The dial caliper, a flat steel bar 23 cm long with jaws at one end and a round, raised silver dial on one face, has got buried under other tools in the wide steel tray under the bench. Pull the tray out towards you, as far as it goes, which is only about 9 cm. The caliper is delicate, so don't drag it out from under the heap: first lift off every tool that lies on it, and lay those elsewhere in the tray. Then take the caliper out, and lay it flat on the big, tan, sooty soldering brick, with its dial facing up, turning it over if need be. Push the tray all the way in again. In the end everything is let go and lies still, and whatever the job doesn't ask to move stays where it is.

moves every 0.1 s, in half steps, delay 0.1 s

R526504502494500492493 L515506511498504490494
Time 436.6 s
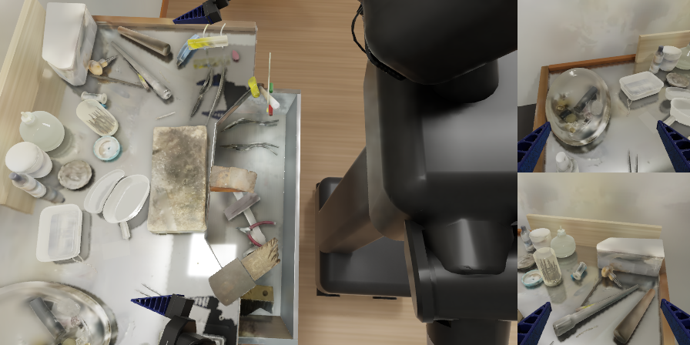C571 R454648395405526480479498598104e576659411 L446651238408526530531497595104e569656206

R551508504487500482493 L526512522499510480494
R580510509481502471483 L544516535496516469486
R599514508478502463487 L557522542494518459489
R606518509479502461481 L564518546494520459484
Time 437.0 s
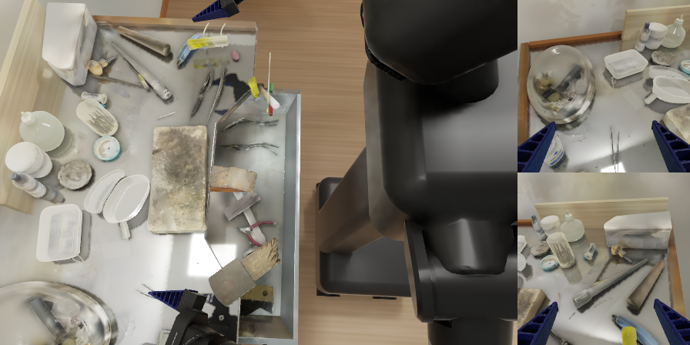C571 R469650395413541475480518596085e583654414 L455656244421547538539490592089e566649200

R606522506479504461487 L567518546493520461488
R602534502479506461481 L571518541493518458483
R600542498480508462487 L572520540493518458488
R595554493480508462485 L573522536493518458483
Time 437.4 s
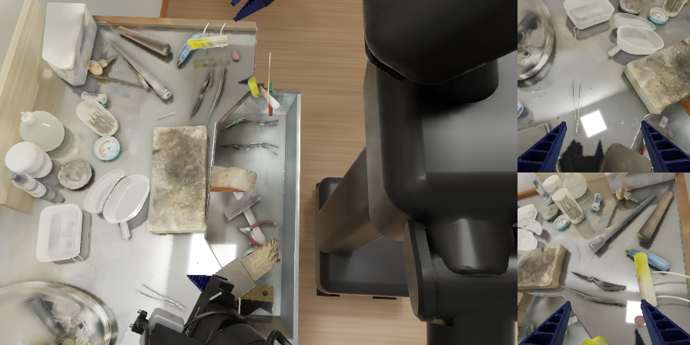C571 R491657395426560469492538592061e593648415 L471660254445570545546480586068e558636193

R589562490480508462490 L575526531493516458488
R584570486479508461494 L574528523493516458487
R583572484480508462500 L577530520493516455492
R583574482480508462500 L577530514493514455500
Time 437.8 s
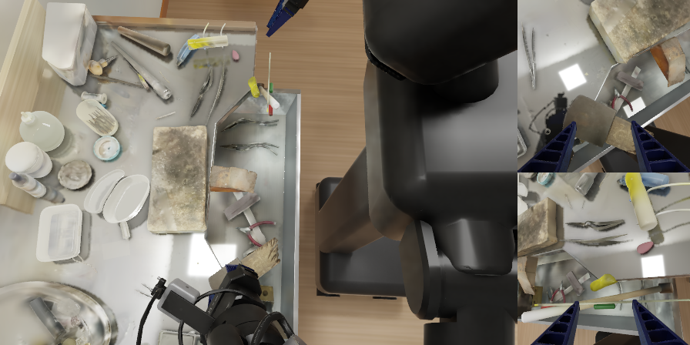C571 R509671392443573463509551586051e602645411 L487666260477585547548468582051e549626190

R583574479480510462500 L577530512491514456500
R565558484483508471500 L577528509491514456500
R546540489488506481500e527478492 L577526509491514456500
R522520494495502490500e518476501 L557520507493510466500
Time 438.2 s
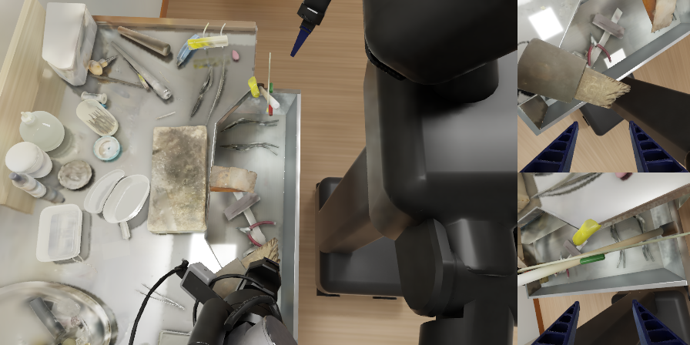C571 R522683389456579457525557578051e608643407 L504672262511590542544458579051e541620191

R510508498 L540514504495508476500
L519508504498504487500e487488502
L504502501e497484497
hold
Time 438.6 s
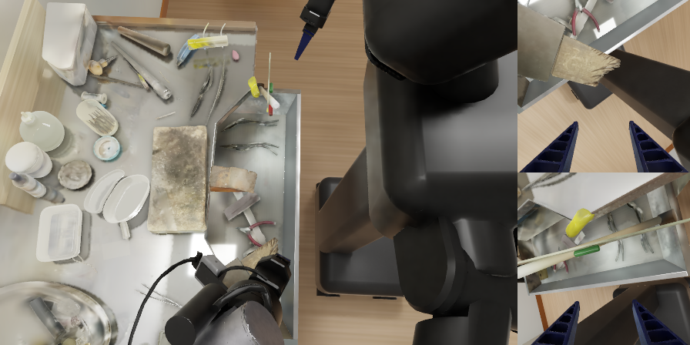C571 R523684389458579456525557578051e610641407 L509674262521589540542455579051e537620192

hold
hold
R503518497496510493500
R505538494491520489500
R509560487488530483500
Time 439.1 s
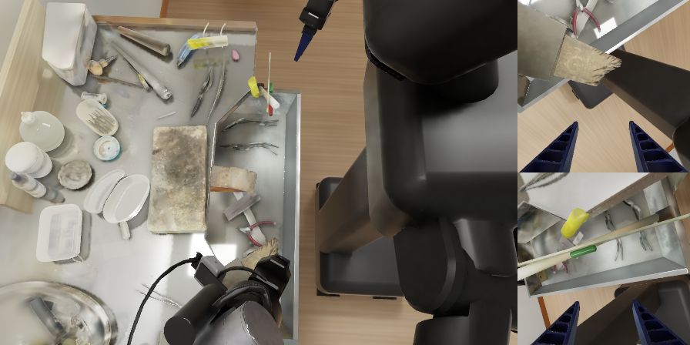C571 R524687388458580457533557575051e611642405 L509674262522589540542455579051e537619192

R512574484485538478500
R513578480484540476495 Le501480496
R513580480484542476495 Le501478496
R513580477484542476495
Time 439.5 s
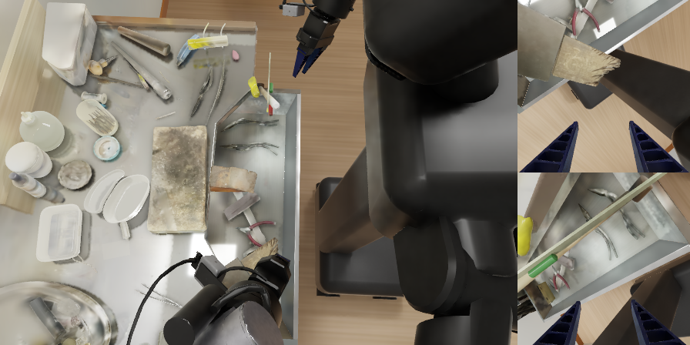C571 R526704386459583461563556554046e613647397 L509674262522589540542455579051e537617191

R513580477485540478500
R513578477485540478500
R512578476485542478500
R510578474486542476500
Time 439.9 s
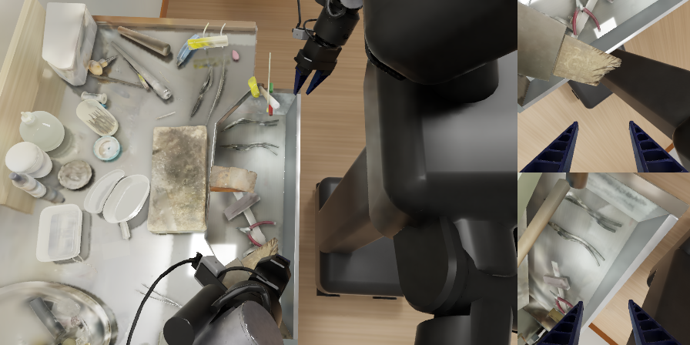C571 R529721382462586465584547526044e614652388 L509674262521589540542455579051e537617191

R510578471486540476500
R503574473489534482500e494514480
R501572473490530485500e493510493
R495566473495516490490 Le501486499
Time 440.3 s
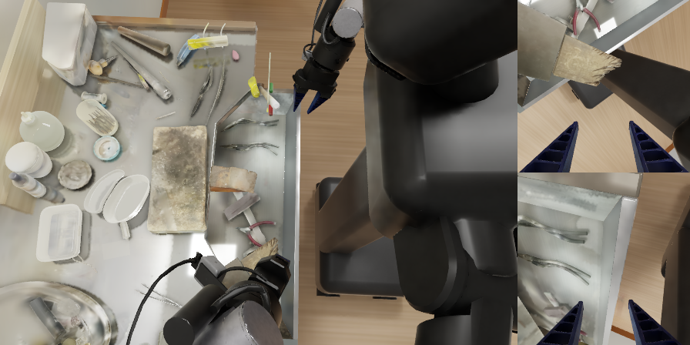C571 R531737377466589468594535498044e612657382 L509674262522589540542455579051e537616191

R481562474497506497490 Le501486499
R477544478497502500491e481514515
R485532486e487504526
R494514492500498500486
